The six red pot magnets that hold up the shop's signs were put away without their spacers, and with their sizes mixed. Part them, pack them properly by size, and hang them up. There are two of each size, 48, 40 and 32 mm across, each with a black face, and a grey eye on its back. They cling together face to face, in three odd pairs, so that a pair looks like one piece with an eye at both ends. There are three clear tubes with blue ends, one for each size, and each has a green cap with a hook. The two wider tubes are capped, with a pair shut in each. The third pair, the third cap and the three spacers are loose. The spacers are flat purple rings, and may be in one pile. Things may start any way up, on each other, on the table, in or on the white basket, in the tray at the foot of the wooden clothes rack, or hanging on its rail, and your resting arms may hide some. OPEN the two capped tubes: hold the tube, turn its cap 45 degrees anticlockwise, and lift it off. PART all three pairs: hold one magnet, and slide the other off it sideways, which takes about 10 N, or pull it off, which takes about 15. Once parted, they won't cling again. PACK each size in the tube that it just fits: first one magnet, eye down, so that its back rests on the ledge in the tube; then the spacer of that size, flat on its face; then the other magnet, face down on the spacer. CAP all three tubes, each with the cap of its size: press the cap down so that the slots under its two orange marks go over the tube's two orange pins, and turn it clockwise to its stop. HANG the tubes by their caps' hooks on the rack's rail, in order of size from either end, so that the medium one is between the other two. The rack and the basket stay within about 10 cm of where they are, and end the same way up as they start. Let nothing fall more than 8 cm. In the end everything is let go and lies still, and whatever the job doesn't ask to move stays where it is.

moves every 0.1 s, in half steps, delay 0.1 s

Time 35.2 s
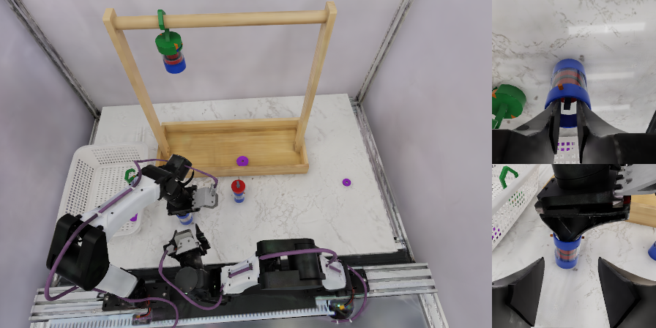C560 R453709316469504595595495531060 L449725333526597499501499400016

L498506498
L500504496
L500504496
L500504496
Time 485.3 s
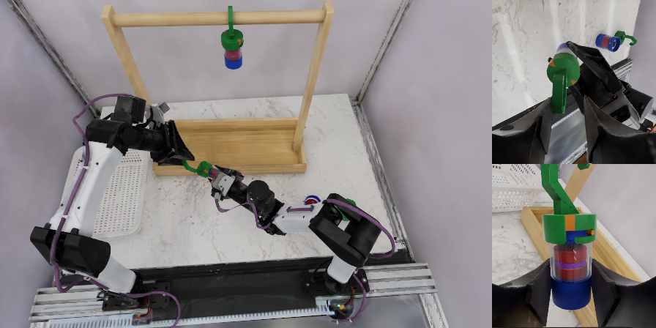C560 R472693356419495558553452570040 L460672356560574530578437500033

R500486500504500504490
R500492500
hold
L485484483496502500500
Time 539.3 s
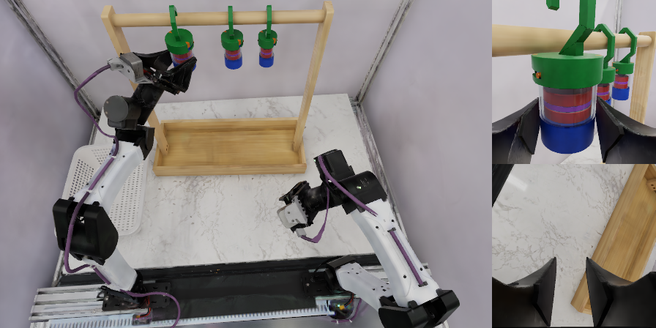C560 R524681321425566499454450573033 L464613397557444560574502432056

L502514532492502502490
L502514532492502502490
L498510530494500500490
L496508526
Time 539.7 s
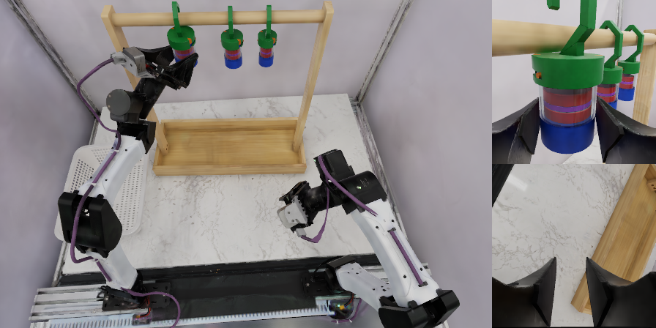C560 R524681321425566499454450573033 L465614401558445560573502432056

L497508518
L497506512
L500506508
L500506508
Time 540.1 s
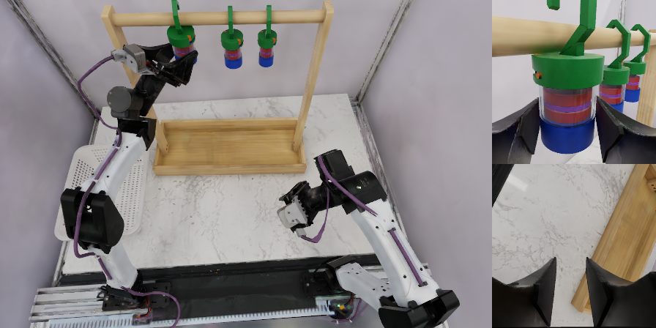C560 R524681321425566499454450573033 L465614403558445561573501432056

L500508508
L500506506
L500506506
L500508504
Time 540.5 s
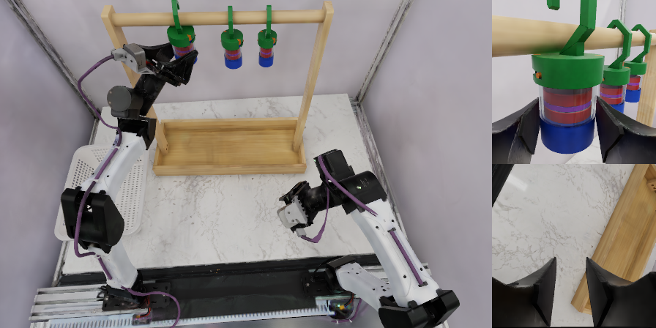C560 R524681321425566499454450573033 L465614403558445561573501432056

L500506504
L500506504
L500506504
L500504502
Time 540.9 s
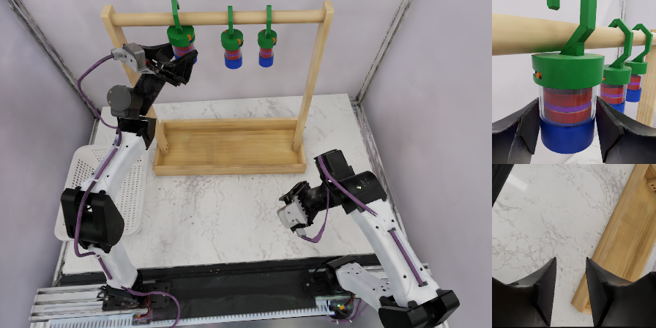C560 R524681321425566499454450573033 L465615404558446561573500432056

hold
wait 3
L502500504
L502502508500498500490
L503504512
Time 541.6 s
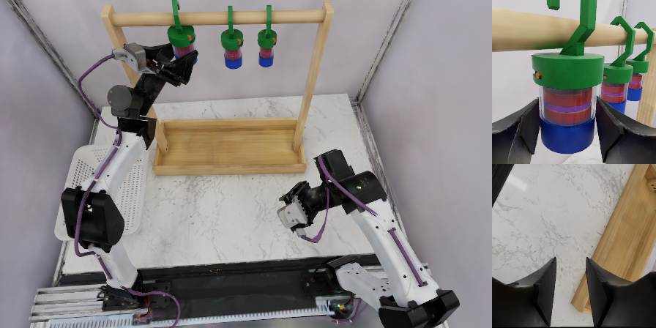C560 R524681321425566499454450573033 L465615404558446562573500432056

L505506514
L503508514500496500490
L503508514
L501506512502494500490
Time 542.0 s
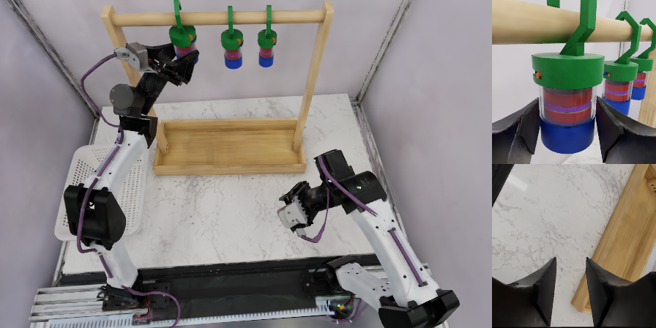C560 R524681321425566499454450573033 L465617406558447562573499432056

L499502512502492500490
L500500508504492500490
L498498506504492498490
L496496504504492498490
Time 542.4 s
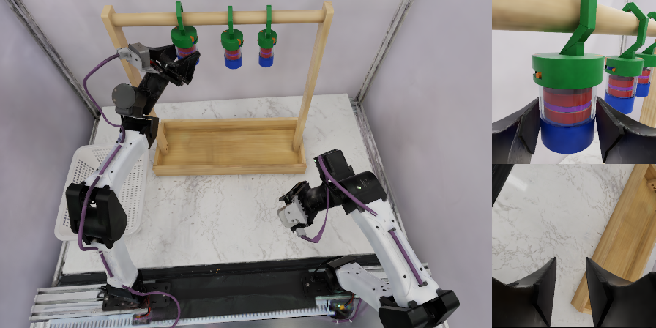C560 R524681321425566499454450573033 L465619408558448563573499432056

L496496504504492498490
L496496504504494500490
L496496504506494500490
L496496504506494500490
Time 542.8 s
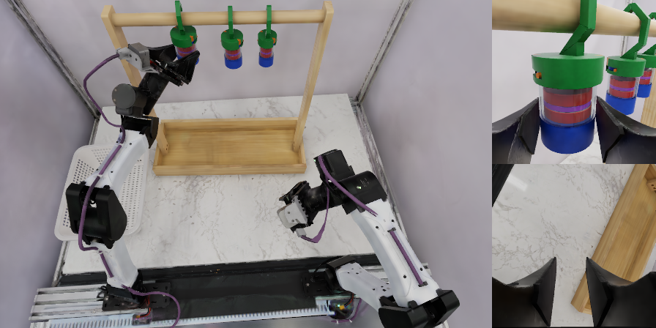C560 R524681321425566499454450573033 L465619408557448563574498432056

L500496502506494500490
L498494500504494500490
L496492500504496498490
L498492498
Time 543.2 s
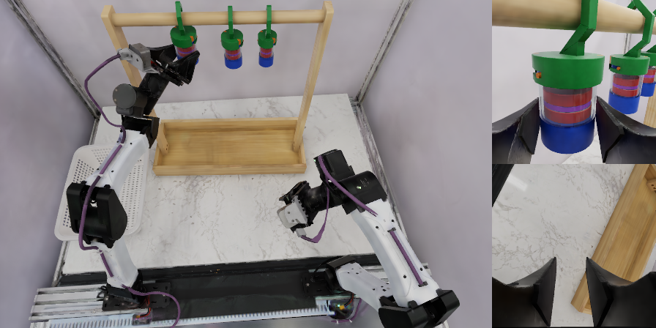C560 R524681321425566499454450573033 L464619409556448564575500434056

L498492498
L500494498
L502496498
hold
